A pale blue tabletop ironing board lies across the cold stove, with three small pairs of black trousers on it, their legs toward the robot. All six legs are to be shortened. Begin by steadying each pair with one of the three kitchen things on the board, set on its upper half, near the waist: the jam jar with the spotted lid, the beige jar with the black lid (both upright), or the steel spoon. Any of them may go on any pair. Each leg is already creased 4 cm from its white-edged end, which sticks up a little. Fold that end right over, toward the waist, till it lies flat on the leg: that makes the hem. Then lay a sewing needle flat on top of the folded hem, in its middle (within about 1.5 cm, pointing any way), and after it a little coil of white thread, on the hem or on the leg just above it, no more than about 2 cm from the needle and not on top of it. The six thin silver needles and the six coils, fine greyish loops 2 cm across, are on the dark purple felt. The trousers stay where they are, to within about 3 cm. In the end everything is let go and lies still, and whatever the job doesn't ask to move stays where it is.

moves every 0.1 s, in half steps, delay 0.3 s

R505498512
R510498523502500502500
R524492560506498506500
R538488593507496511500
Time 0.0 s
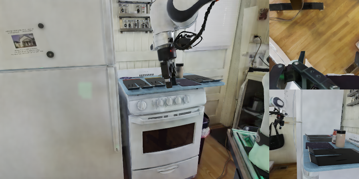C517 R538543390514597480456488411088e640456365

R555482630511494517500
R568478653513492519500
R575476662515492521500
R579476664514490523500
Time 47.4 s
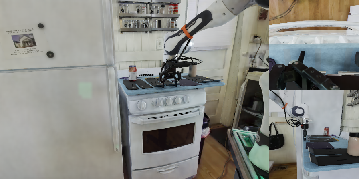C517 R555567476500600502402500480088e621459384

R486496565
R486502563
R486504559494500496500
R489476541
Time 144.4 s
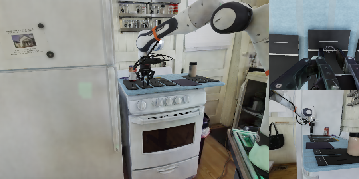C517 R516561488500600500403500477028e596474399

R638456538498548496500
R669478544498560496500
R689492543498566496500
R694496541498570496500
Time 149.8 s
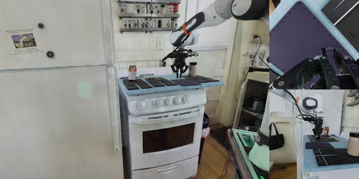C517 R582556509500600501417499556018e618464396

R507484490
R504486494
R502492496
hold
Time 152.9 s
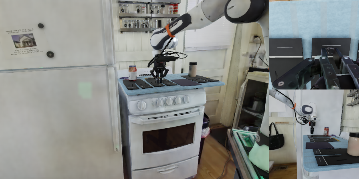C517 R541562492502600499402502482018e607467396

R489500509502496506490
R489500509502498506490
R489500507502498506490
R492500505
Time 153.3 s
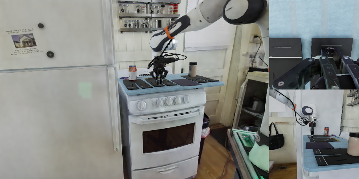C517 R541563492503600499402502482018e606468396

R494502504
R498502504
hold
hold
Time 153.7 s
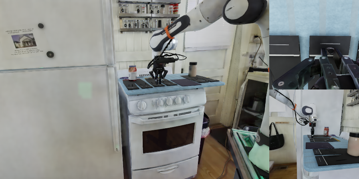C517 R540563493500600500402500480018e606468396

hold
hold
hold
hold
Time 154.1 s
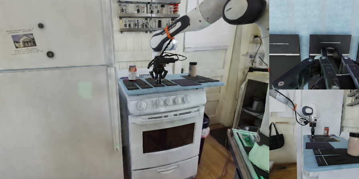C517 R540563493500600500402500480018e606468397

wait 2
R500500500500500498514
R500500500500500498510
R502500500500500498510
R502498500
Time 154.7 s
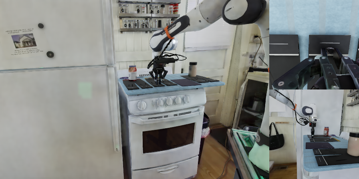C517 R540563493500600500402500480018e606468397

R502484500
R502472500
R508440503500502500500
R514412501
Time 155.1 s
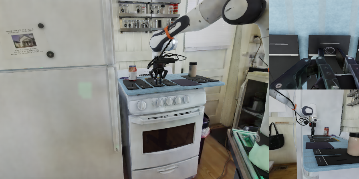C517 R540563493500600500402500480028e606468396

R547412511498512498500
R577422519498520498500
R620448536498532498500
R651470548498540496500
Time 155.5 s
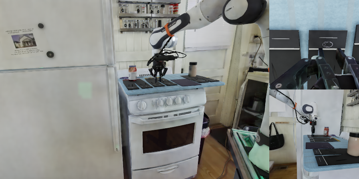C517 R540556495499600500402499481028e607467396

R671484554498546496500
R679492552498548498500
R677494548498548498506
R673492546498548498506
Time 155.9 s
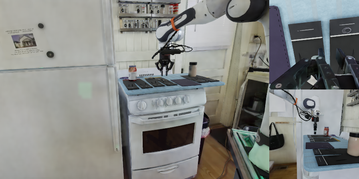C517 R555549502499600501400499495028e611466396

R654496541498544500505
R638500536498540500500
R597526521498532502500
R561550510498524502500
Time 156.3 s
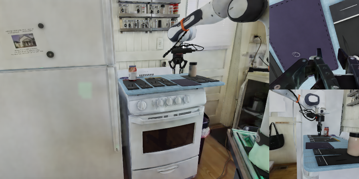C517 R582549513500600501402500518034e617465399

R526560504498514502500
R504560500498508500500
R496542500500506500500
R494524500
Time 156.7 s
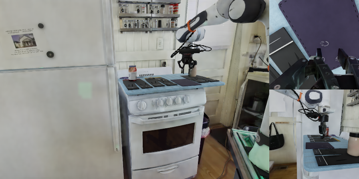C517 R598552518501600500405501532034e620465400

R494510498
R492502495
R492500493
R494500494
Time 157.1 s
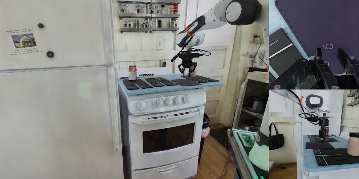C517 R599558518502600500406502533034e618466402

R494500494
R498498494
R500496494
R502496496
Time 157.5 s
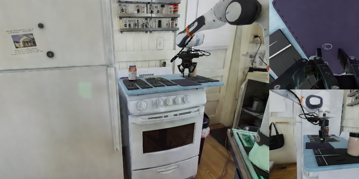C517 R598558518502600500406501535034e618466402

R502496496
R502498498
hold
hold
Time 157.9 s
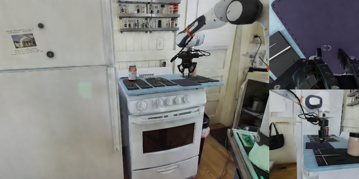C517 R598558518501600500406500535034e619466402

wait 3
R502502502
R502502502
R502502502
R502510502
R502518502
R502526502
R502534502
R500536504
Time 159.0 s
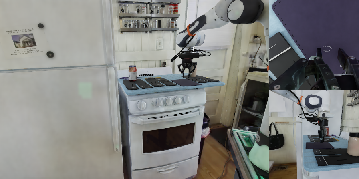C517 R598558517500600500406500535034e619466401

R500536506
R498534506
R498530506
R498526506
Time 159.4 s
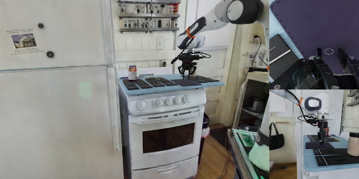C517 R599563517501600500406501535034e619466402

R498524506
R498522506
R498522506
R498520506498498502466
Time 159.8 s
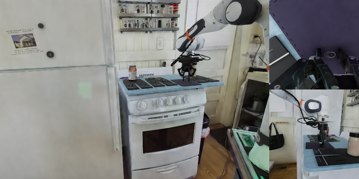C517 R599565517501600500407501535034e618466402

R498516506498498502466
R500516504498498502469
R508512501498498500478e495504508
R508500501498498500482
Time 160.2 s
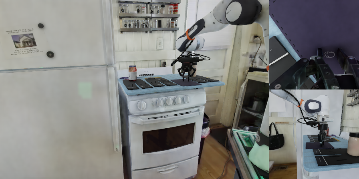C517 R598565517500600501407500536022e618466402

R508488501498498500482
R508458501498498500482
R508430501
R508422499
R508424497
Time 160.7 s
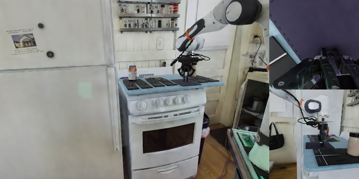C517 R598564517500600501407499536018e619466402

R510448497
R512470497496498496490
R512486497494500494490
R512494497494500494490
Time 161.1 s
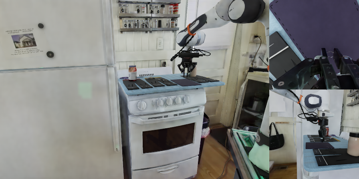C517 R597556518498600502407497536018e620465401

R512494499496500494490
R512494501496500494490
R510494503496500494490
R506496502
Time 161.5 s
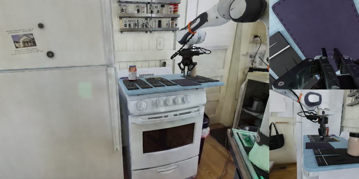C517 R597554517498600501407498535018e620465400

R502500504
R498504504
R498504502
hold
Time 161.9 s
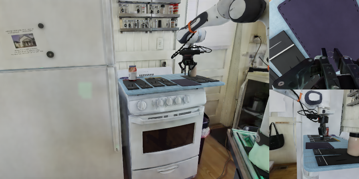C517 R599553517500600499406500535018e620465401

hold
hold
hold
R491498491502496502490
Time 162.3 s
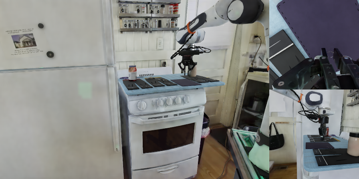C517 R598553518501600499406501535018e619465401

R479498485502490502490
R450496469500476502490
R425494451500464502490
R391492426500448502490
R370490407500438504490
R363492398500434504490
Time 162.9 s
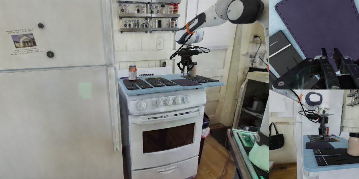C517 R594553516502600499404502529018e618465400

R367494397500432506490
R398518415500444506490
R426542433500454506490
R465552459502470506490
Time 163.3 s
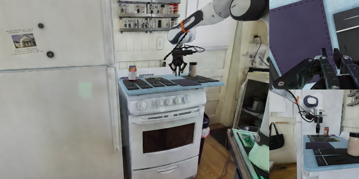C517 R576552507503600499400503504018e617464397

R488556477504480504490
R499546488504488504490
R501538492504492504490
R496524494504492506490
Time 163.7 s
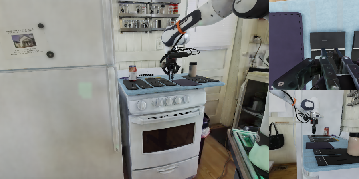C517 R564558497502600498401502484018e615463394

R494516496504492506490
R494510498502494506490
R492506495502494506490
R492506495502494506490
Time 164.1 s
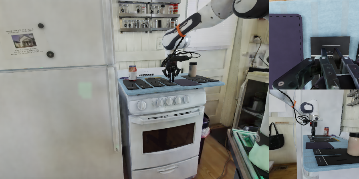C517 R564562497503600499401502483018e615463394

R492506495502494506490
R494504496502496504490
R496502496
R498498496
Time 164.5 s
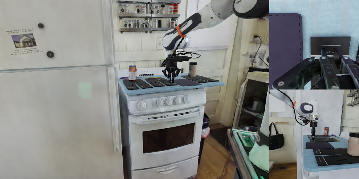C517 R564562497502600499402502482018e615463394

R500496496
R500494496
R500496496
R498498496
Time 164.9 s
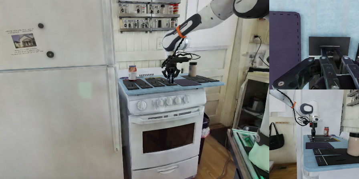C517 R563563497501600500402501480018e615463394

hold
hold
hold
hold
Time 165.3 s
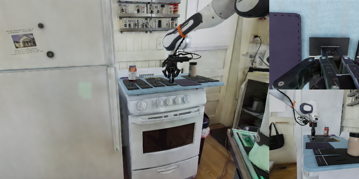C517 R564562496501600500402501480018e616463393

hold
R500500502500500500514
R500500502500500500510
R500500502500500500510
hold
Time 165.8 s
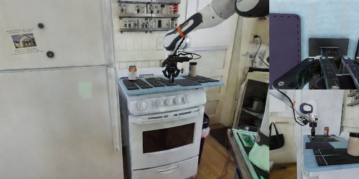C517 R564562496500600500402500480018e616463393

R500488502
R500474502
R504444506
R505416508500496500500
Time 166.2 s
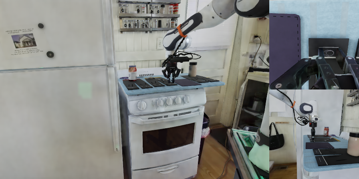C517 R563562496500600500402500481028e617463393

R526414526498486498500
R549422545498476498500
R579450580498462496500
R601474607498450496500
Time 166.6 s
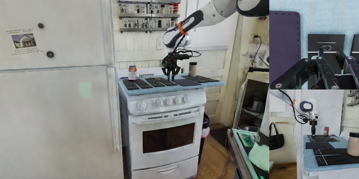C517 R563555497499600501402499479028e618462393

R610492626496442494505
R611502638496438494505
R595512633497442492506
R580516622497448492500
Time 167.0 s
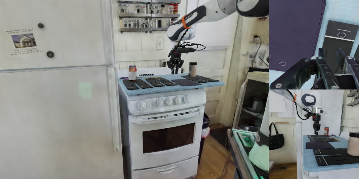C517 R574548507497600502408498461028e619463395

R552538592496462494500
R530554566496472494500
R511558539496484494500
R498552524498490494500
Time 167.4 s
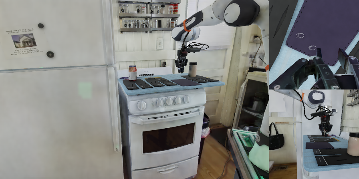C517 R591549525498600501424499436035e617469406

R493532520
R493514516
R495504514
R495498512
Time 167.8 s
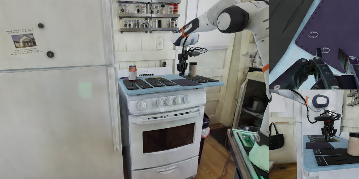C517 R593558529500600499428499431035e615473412

R495498512
R495498512
R497500510
R497502508
R500504504
